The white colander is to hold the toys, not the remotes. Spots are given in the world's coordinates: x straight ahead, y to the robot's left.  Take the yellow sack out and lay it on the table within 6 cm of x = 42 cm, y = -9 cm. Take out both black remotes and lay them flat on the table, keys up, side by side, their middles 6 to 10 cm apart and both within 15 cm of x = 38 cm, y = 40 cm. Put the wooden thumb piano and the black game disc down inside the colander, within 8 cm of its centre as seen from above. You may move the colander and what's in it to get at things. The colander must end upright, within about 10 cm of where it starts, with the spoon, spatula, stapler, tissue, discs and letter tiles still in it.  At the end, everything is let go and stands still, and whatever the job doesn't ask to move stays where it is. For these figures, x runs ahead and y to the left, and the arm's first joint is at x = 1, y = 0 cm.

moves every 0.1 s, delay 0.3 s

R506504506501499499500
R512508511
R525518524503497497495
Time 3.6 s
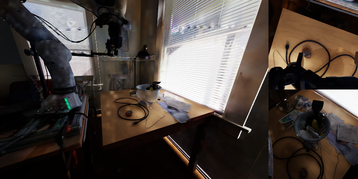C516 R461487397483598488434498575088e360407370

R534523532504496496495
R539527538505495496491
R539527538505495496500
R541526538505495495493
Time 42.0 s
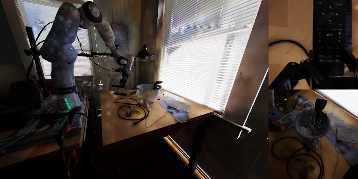C516 R460563498471595509535501594056e416421430

R497534506
R503523505
R503517504
R503511504
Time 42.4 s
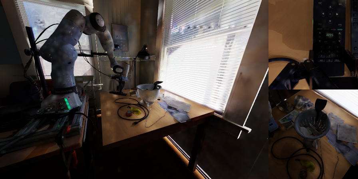C516 R452582499472596509535501594056e418429439

R503508504
R504503504501500500514
R503501503501500500510
R503500503500500500510
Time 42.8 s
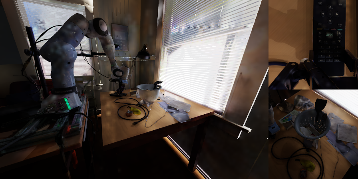C516 R452589499472596509535501594056e421434442

R503500503500500500505
R503500503
R503500502
R502500501
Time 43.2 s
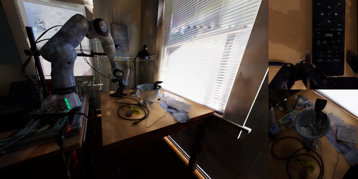C516 R452590500472595510535501594066e421435442

hold
hold
hold
hold
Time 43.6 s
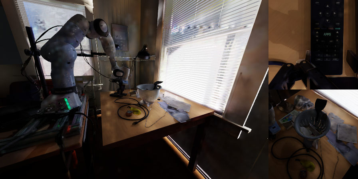C516 R452590500472595510535501594065e421435442

R500488500
R500477499
R503463496500498499500
R505460492500497499500
R510468488498487495500
R514475486496476492500
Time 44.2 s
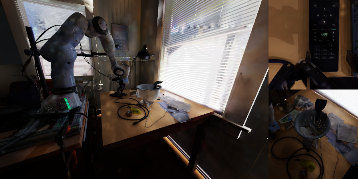C516 R453584500472595510535500594065e420431440

R517480485494473490500
R518479485495474491500
R521478482496473491494
R520479482496473491494
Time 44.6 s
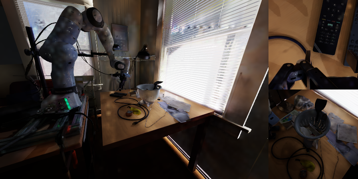C516 R459570496480598499506503600065e415423434

R519479483496473491493
R519479484496473491500
R520479483496474490500
R519479483496473490500
